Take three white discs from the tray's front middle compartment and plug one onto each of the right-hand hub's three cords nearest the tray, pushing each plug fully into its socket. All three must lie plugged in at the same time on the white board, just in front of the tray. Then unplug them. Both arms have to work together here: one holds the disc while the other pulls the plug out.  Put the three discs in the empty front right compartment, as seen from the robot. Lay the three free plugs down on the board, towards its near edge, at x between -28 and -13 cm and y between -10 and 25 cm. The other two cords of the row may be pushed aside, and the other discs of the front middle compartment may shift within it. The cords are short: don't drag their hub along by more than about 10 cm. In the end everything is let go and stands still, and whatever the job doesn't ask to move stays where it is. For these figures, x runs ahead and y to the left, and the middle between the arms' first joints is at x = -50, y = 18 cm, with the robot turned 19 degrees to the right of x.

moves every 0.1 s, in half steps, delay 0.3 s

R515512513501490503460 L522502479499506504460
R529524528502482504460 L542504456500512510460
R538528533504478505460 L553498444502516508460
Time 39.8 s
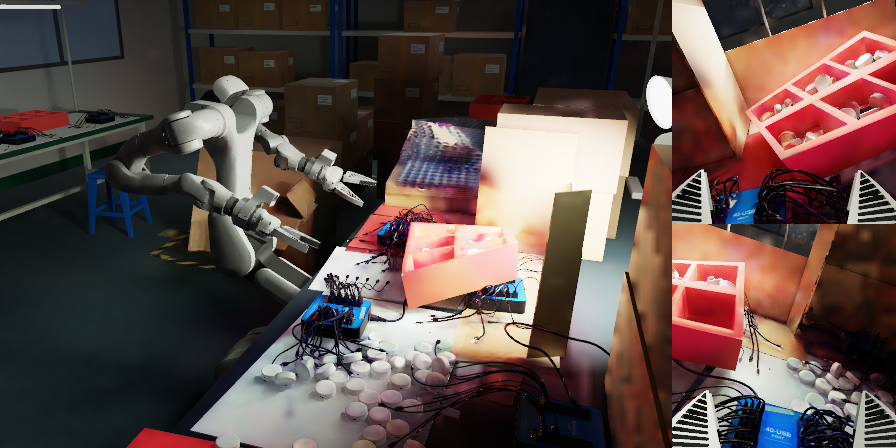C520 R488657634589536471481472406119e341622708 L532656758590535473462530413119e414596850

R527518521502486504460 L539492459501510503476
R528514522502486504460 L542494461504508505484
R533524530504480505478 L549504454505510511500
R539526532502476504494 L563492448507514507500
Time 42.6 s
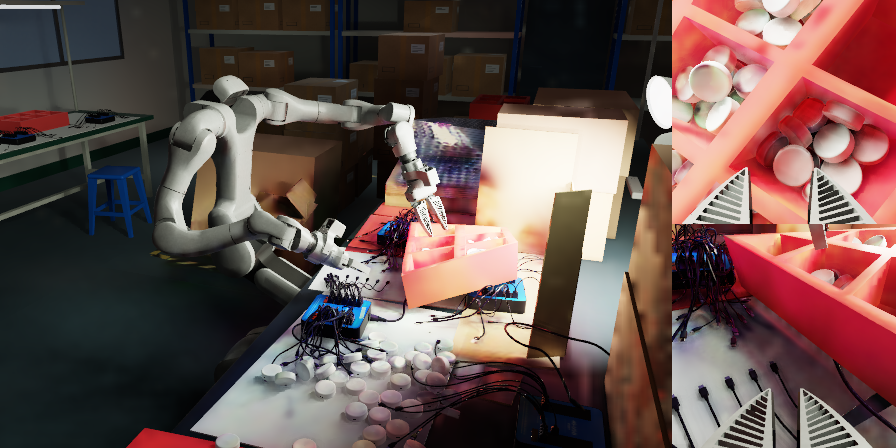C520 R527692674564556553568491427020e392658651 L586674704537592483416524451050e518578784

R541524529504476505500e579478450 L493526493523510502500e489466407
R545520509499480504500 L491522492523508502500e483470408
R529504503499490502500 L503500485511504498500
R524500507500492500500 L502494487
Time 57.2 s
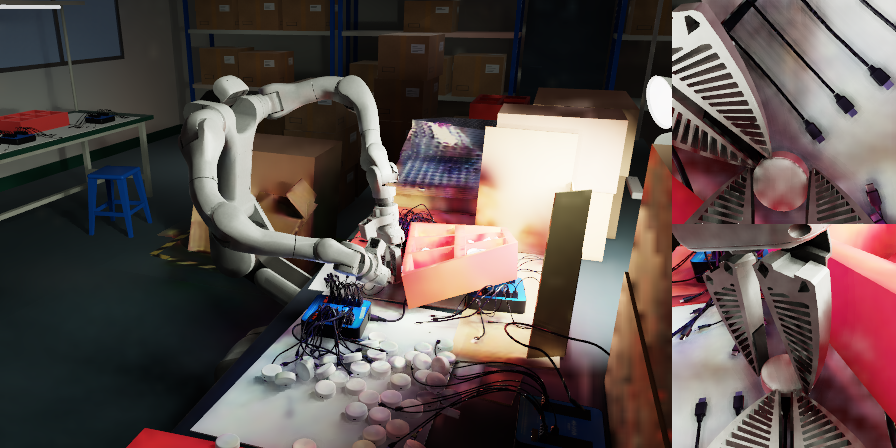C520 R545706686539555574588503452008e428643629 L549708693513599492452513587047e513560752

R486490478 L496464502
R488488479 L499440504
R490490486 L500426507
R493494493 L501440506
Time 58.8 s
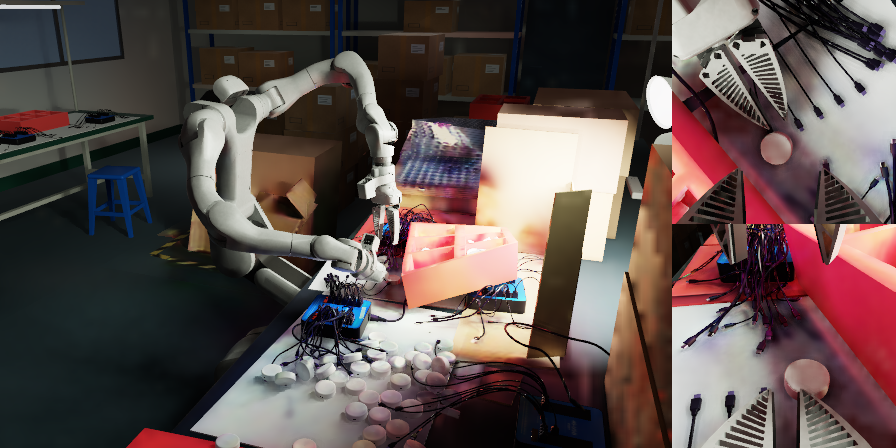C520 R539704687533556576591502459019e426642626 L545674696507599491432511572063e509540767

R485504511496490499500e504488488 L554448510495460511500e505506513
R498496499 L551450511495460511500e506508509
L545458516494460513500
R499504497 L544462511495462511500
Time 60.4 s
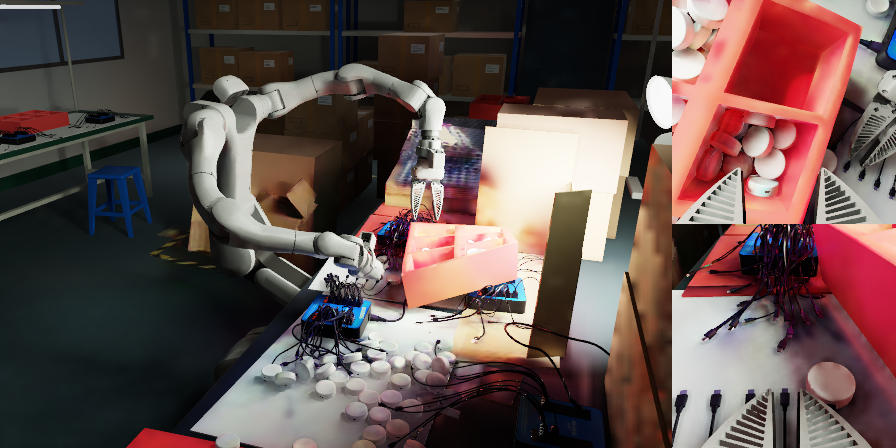C520 R535704690528558577594501466019e427640624 L574660696495596473404488476063e513551762

L502560497495464514500
L502558497496466512500
L501550498498472510500
L497540501498476510500
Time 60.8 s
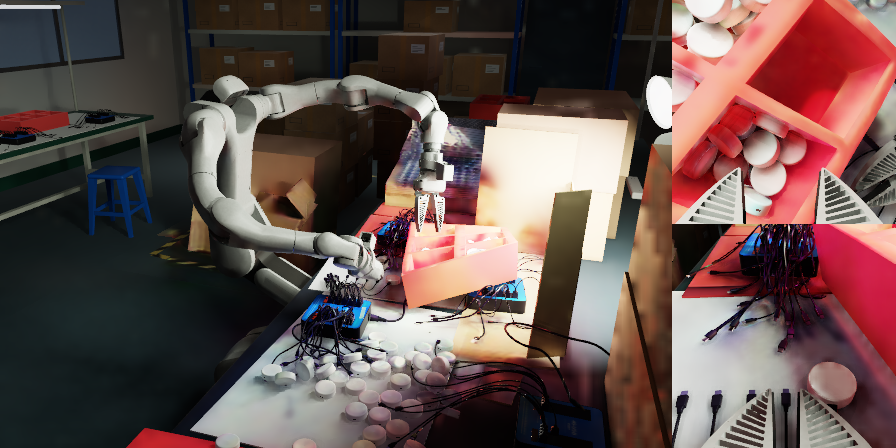C520 R535704690528558577594501466019e427640623 L576670693496595468414480452063e515559760

Re500492490 L496524502500486507500
Re500492490 L496522502501490506500e499510484
R505496493 L498520499499488504500
L501518498498488503500
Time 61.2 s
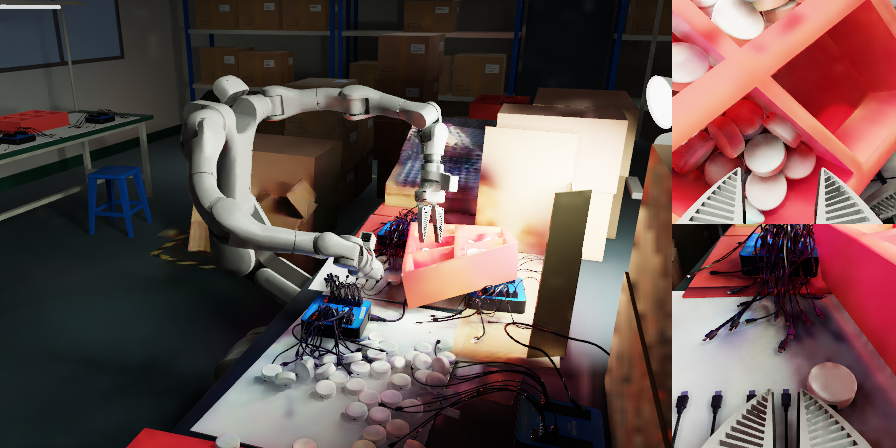C520 R534705691527557577594502466019e427639623 L577677693497594465424475440063e516565758

L498516499497490505500
L499516504499492504500e497508483
L499514502499492504500e496506481
L507502493499494502500
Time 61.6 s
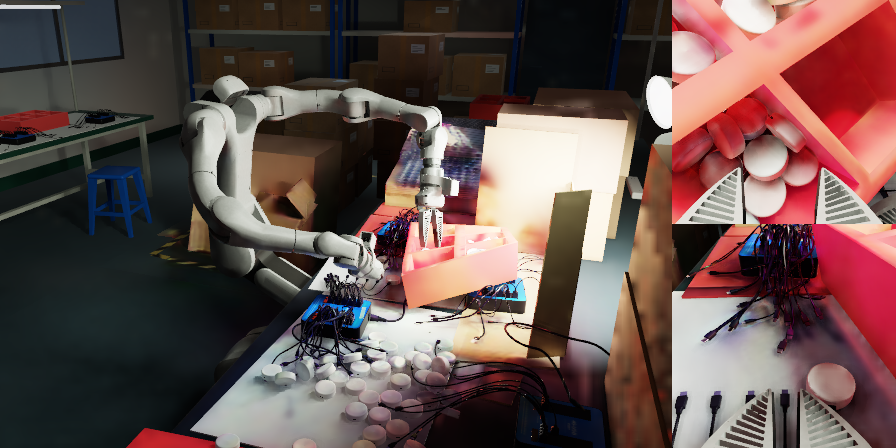C520 R535704690528557577594501466019e427639622 L577680692497593464429472435063e516567757

L505504496499492502500
L498508499e502504501
L493506503
L495504504
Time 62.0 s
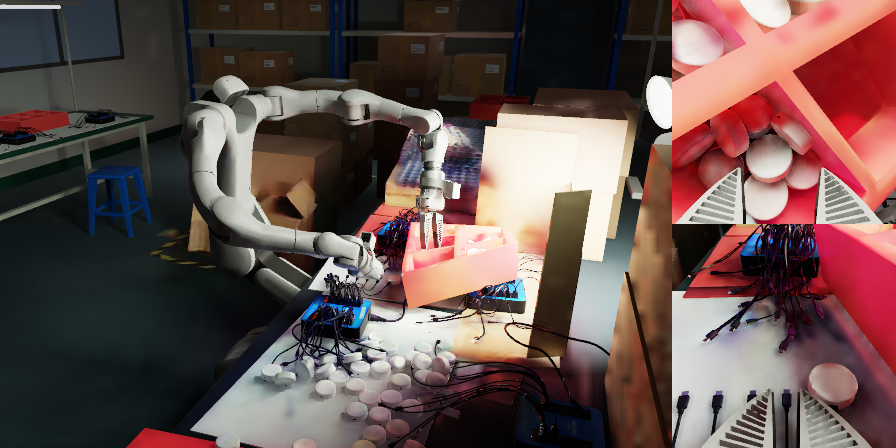C520 R535704690527557577594501466019e427638622 L578682691498593463433471431063e516568754

L498502503
L498502503
L498502503
L498502503
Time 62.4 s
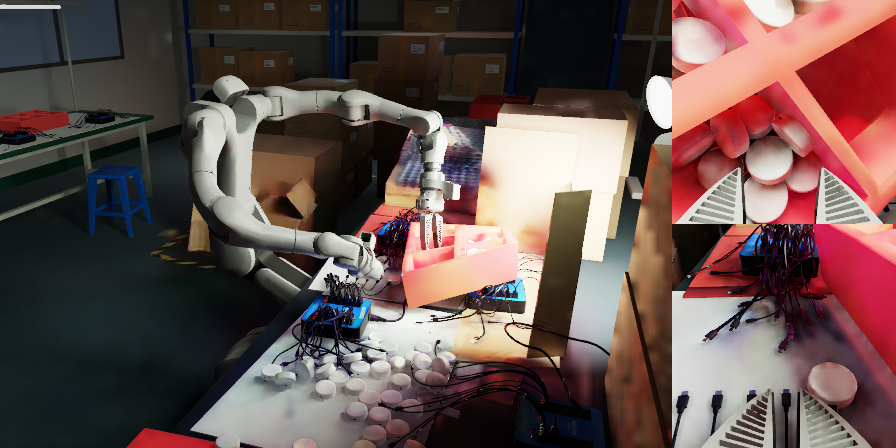C520 R535704690527558577594501466019e427638622 L578682691498593463434471431063e516569754

L498502503
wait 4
R501502503 L500504500
R502502504 L501508498
R503502507 L502510497
R503504509 L505510496
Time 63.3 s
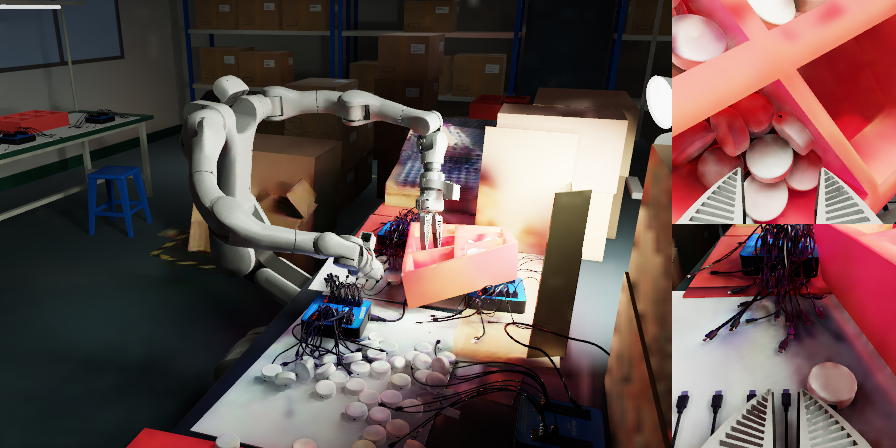C520 R535704690527558577594501466019e427638622 L578682692497593463434470431063e516569754

R503504509 L505510496
R503504507 L505510496
R503504507 L505510496
R502506508 L503510495e491510474
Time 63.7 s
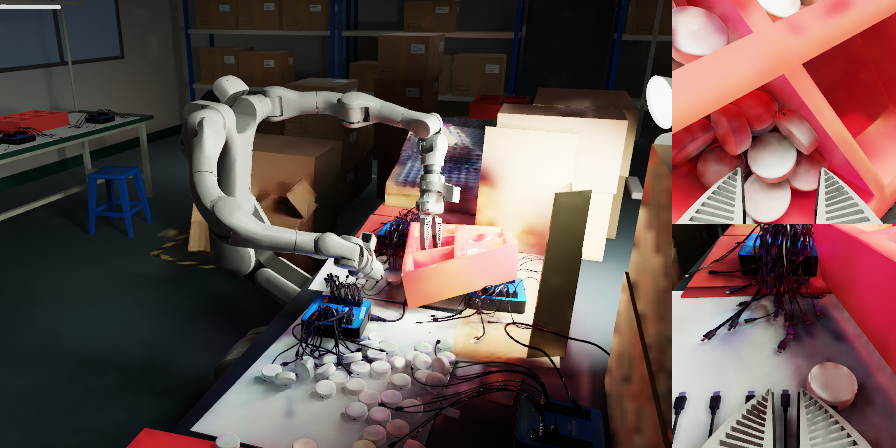C520 R535705691528557577594501466019e428639623 L578685692497593463435470430063e515571752

R502506508 L503508495e491510474
R503506507 L511492484
R503506507 L507498486
R503506507 L505504493
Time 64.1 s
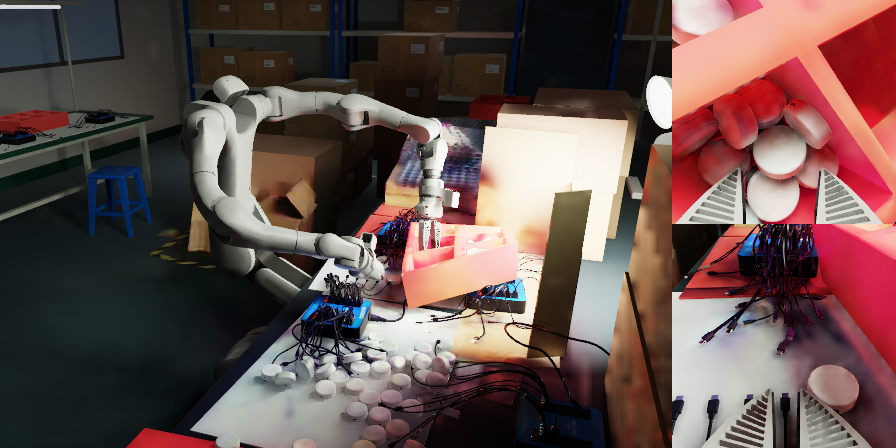C520 R536705692528557577594501465019e428639623 L577688693496593464435471430063e514573749

R501506506 L503508495
R501508506 L503510495
R502506504 L503508495
R502506504 L503508495
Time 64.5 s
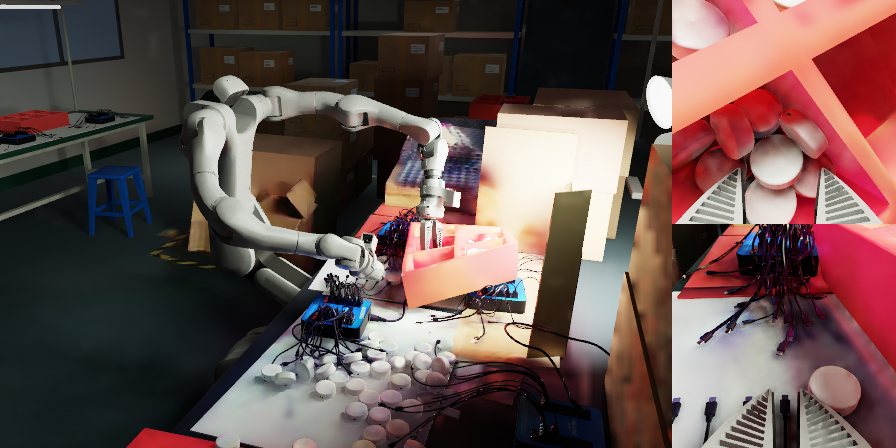C520 R536706693528557577594501465019e429639624 L578689691497593463435470430063e513574747

R501508503 L503508495
R499508504 L503510492
R499508504 L503508492e488520475
R499506504 L501508491
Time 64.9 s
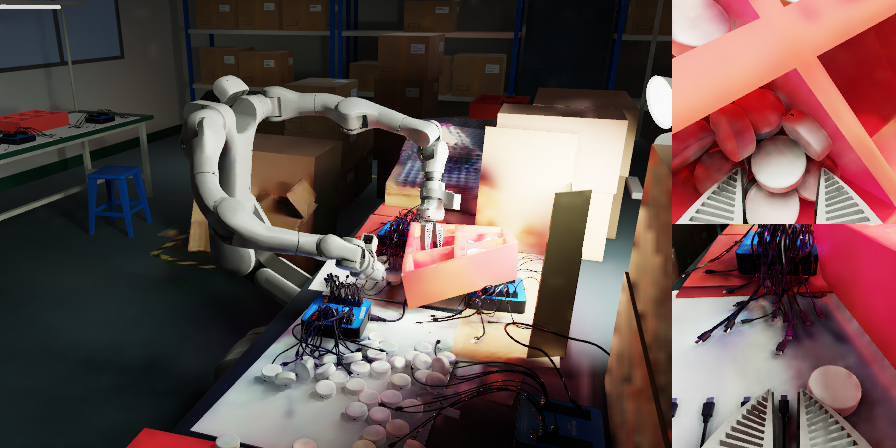C520 R537707693528557577594501465019e429640625 L578690691497593463435470430063e512576744

R499506502 L505502486
R499506502 L504502488
R498508503 L503502495
R498506503 L501500496
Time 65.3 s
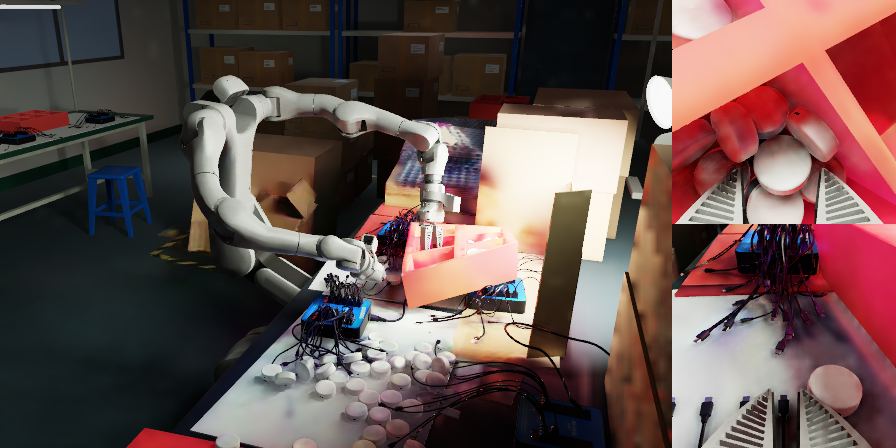C520 R537708693528557577594501465019e429640625 L578692690497593463435470430063e511580741

R499504502
R499504502 Le504494505
R498504503 Le504492505
R496502502 Le504494505
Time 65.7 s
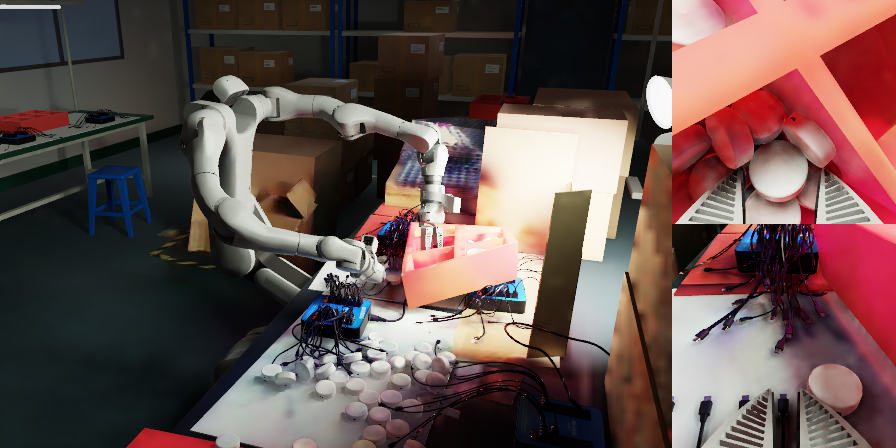C520 R537708693528557577594501465019e430640625 L579692690497593463434470431063e510581739

R497502501 Le504494505
Le504494505
Le504492505
Le504492508
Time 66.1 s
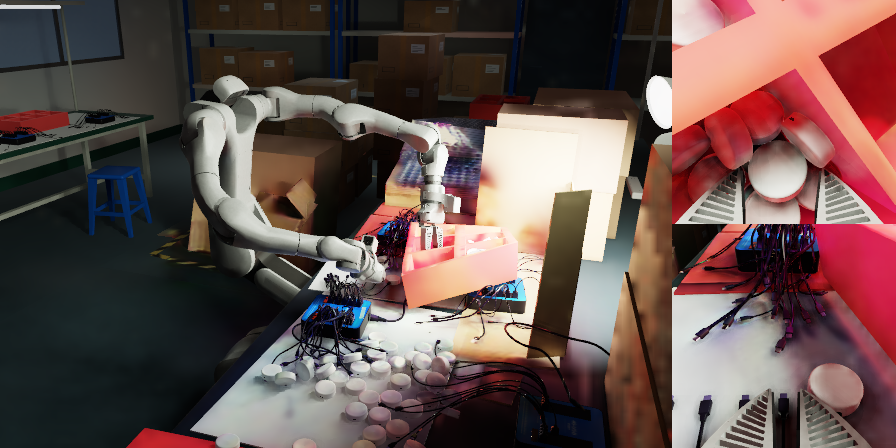C520 R537708694528557577594501466019e430640625 L579692690497593463434470431063e510581739

R500500500501500498481 L500500500500500500460
R500500500501500498481 L500500500500500500460
R501500498500502500493 L500498500500500500460
R501500498500502500493 L498498499500500500460
R501500498500500500493 L498498499500500500460
L498498499500500500460
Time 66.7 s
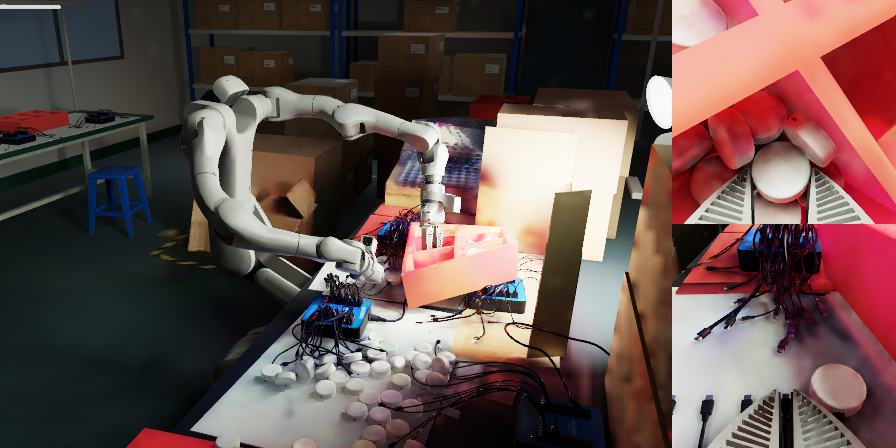C520 R537709694528557577594500466008e429640625 L579692690497593463434471431047e510581739

hold
hold
R501496498 L496482502
R501490498 L495468507
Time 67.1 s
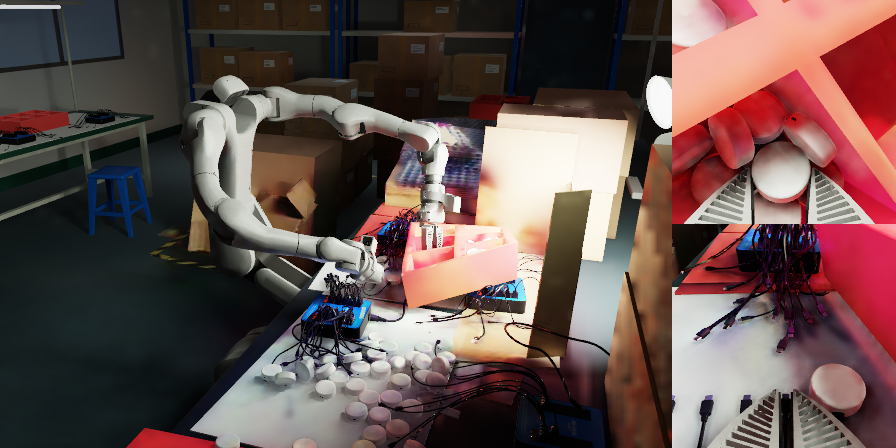C520 R537709694528557577594500466008e429640625 L579692690497593464434471431047e510580740

R500488500 L495442511498502499490
R503484499 L494424515495504497490e529404595
R503486499 L500438510
R504486501 L493440507493510495490
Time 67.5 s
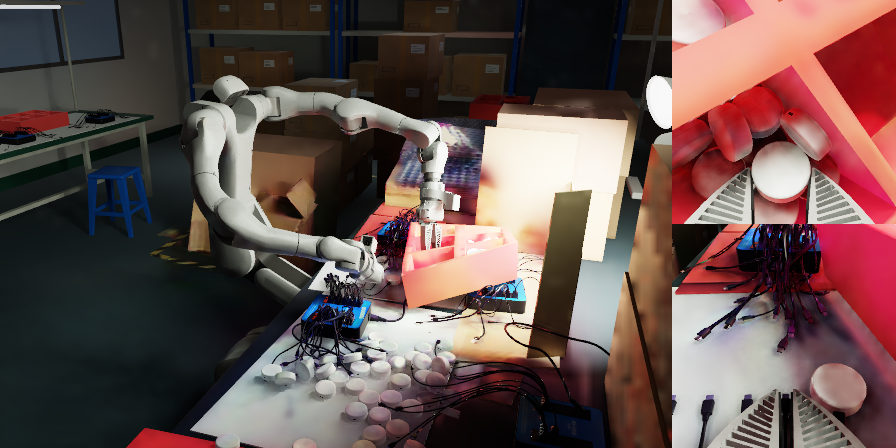C520 R536708694528557577594501466008e429640625 L577688692496593465434471431047e512573746

R503484502 L475436505493518493490
R503482502 L477428508492522490490
R503482499 L473428508489526488490
R503482499 L465430508487528486490e490450595
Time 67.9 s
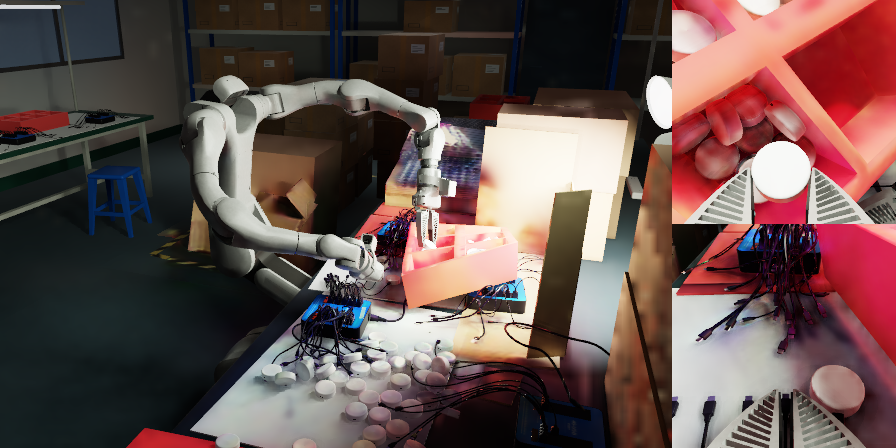C520 R536707694528558577594501466008e429640624 L573677694495592462428471437047e515559761

R502484501 L474446506490520490490e490470574
R503484499501496498493 L469464506491522492490
R503482495502492497493 L457474506489532488490
R505486489503484495493 L448486505486536488490
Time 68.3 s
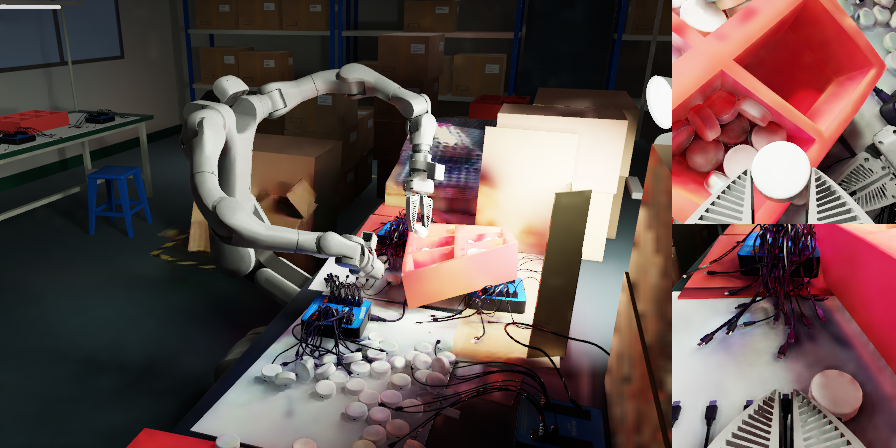C520 R536705693528558577594501466008e429639624 L566666696495590457416473453047e513549776

R504492488502478494493 L449498503486536488490
R507494486502476494493 L449514503487536486490e494520569
R509492487503476492493 L447524502485536487490e496528565
R511492495503482492493e559480527 L441538508485534490490
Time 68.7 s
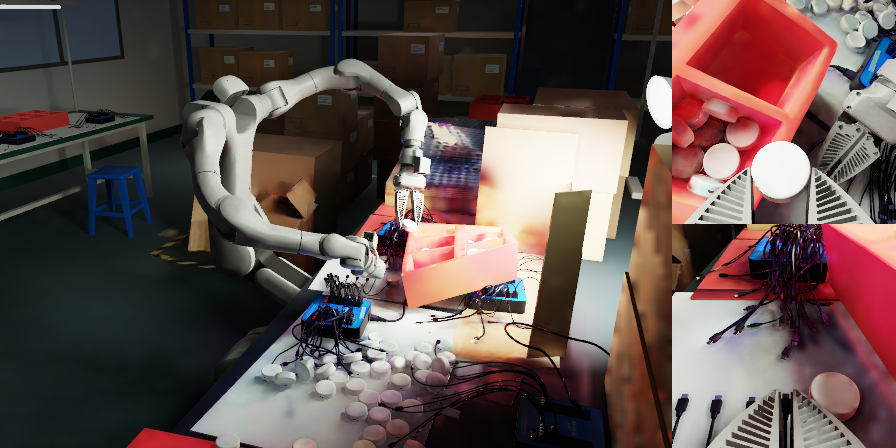C520 R536704691521556580597499475008e434638626 L557665698492588453405478476047e512548788

R509492504502486494493e547478520 L441538505486534488490
R515484503501494496493 L446538501486536488490
R512486511 L450542502488536489490
R504492515 L461554504488534489490
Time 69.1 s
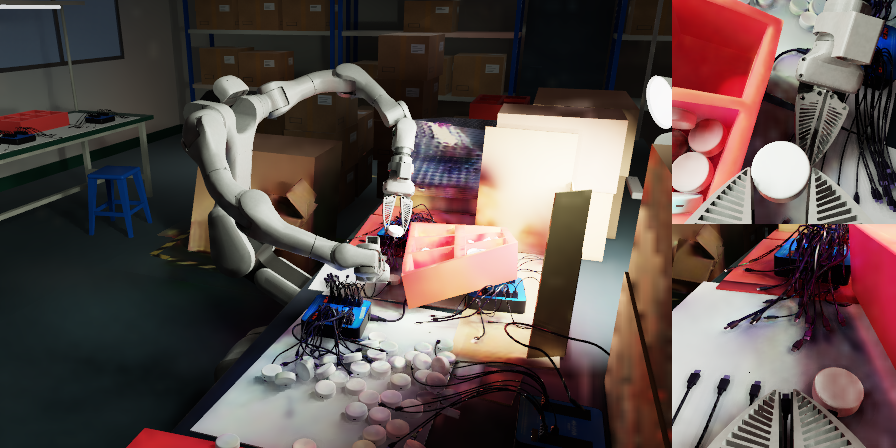C520 R535705689511555583599497488008e444636631 L546672700488585449401488503047e511553798

R504494512 L467562506488534489490e510558514
R503496507 L481540504492522494490e506544512
R502496504e500488486 L489546505492516497490
R501496503e501486484 L500560507492522494490
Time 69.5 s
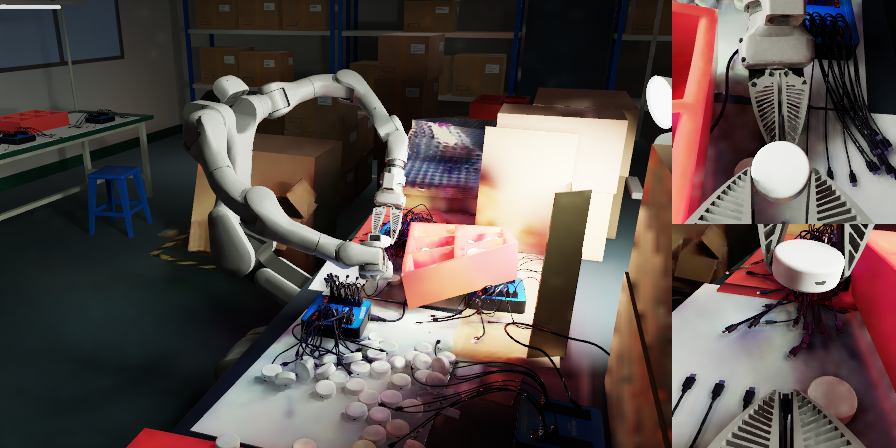C520 R537703690511554583599496489008e447634632 L539683702482583447404498530047e512560801

R512488494 L497564508492524494490
R507490500 L497556505493518495490
R503494502 L496546502495512497490
L497538501497510498490
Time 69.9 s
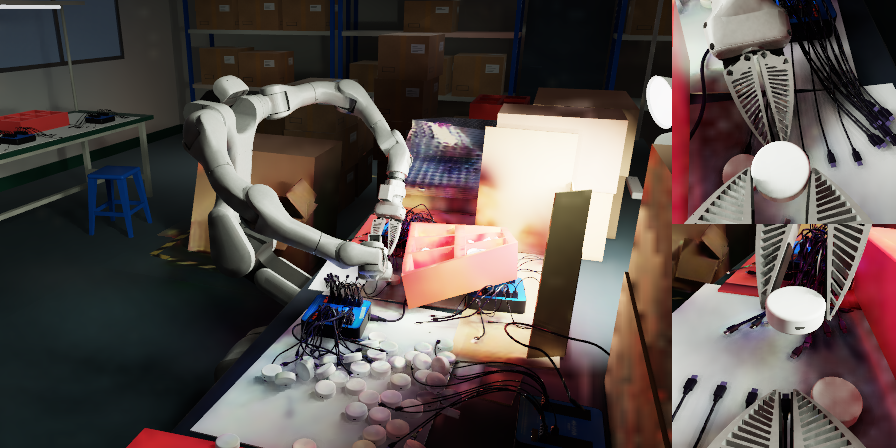C520 R536704690511555583599496489008e447633631 L539693703478581446410504543047e514569800

Re502488490 L499528497497508498490
Re502486487 L499522497497506498490e503526495
R510492492 L499514497e500520500
L497514501
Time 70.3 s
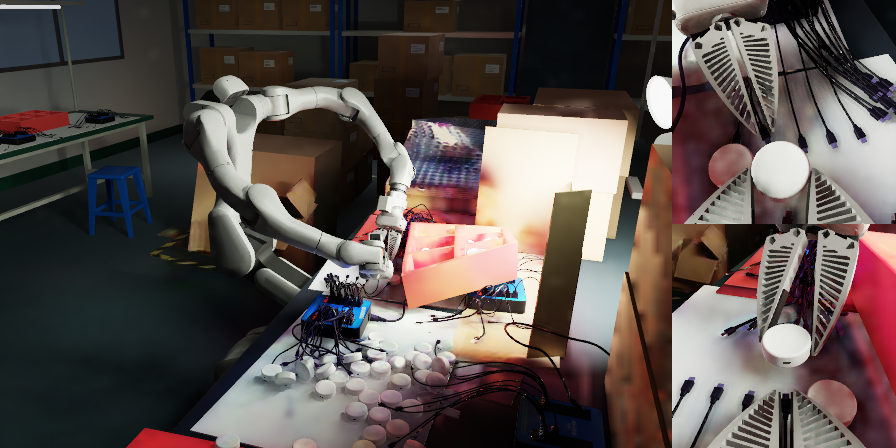C520 R535704692510554584599497490008e447633630 L539701704476580446413507549047e516575797

R498504499 L500510500
R498504499 L499508497
L501508496
Re502488490 L502508494
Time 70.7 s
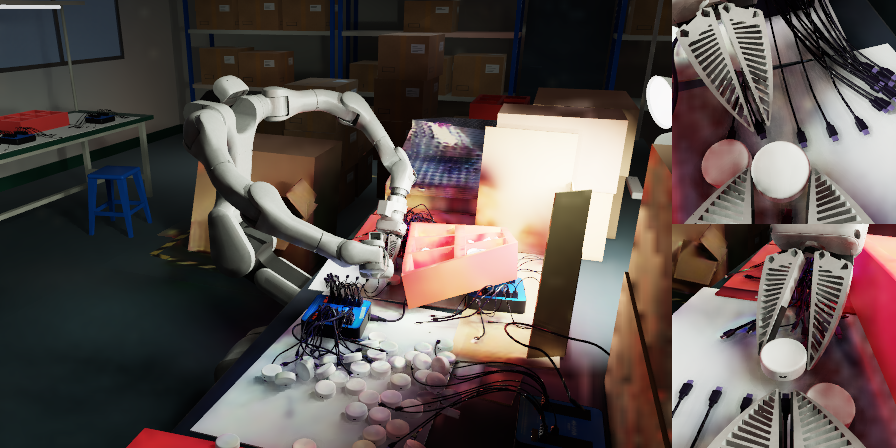C520 R537703691512554583599495489008e447631629 L539705705475580446414507550047e516578796

Re502488490 L502506494
R506494495 L502504494
L503500495
R494504501 L503496495
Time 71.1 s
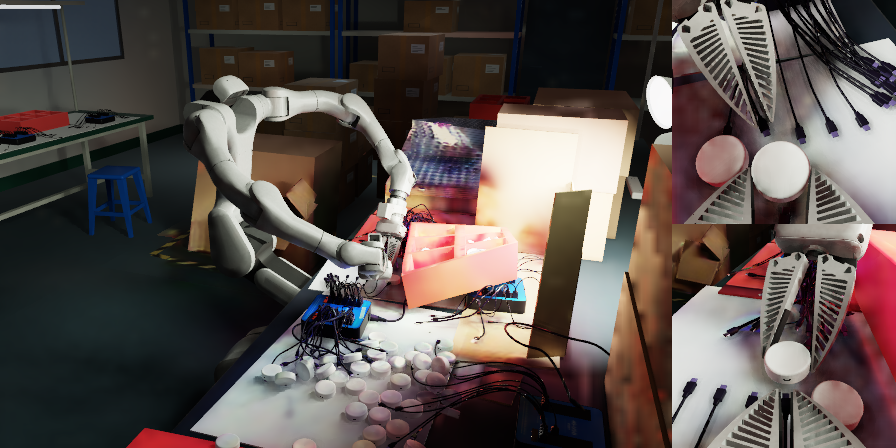C520 R537703691511554583599495489008e447631628 L538707705475580446414507550047e516579796

R496504502 L502496494
L501496496
L501496496
L501496496
